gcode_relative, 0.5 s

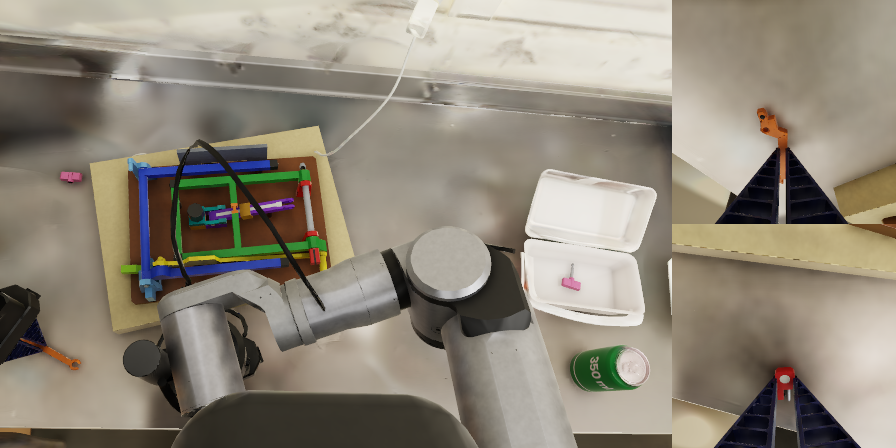R 190 60 13, 1 1 -100, 40 -92 0, 18. L 229 329 15, -8 -16 -98, 90 -45 0, 8. Camera 142 10 878, 32 -13 -94, 1 -99 14

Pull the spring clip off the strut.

T1 G91 G1 X0.0 Y0.0 Z0.0 A0.0 B0.0 C0.0 S0.0
T2 G91 G1 X-0.5 Y-0.2 Z0.1 A0.0 B0.0 C0.0 S0.0
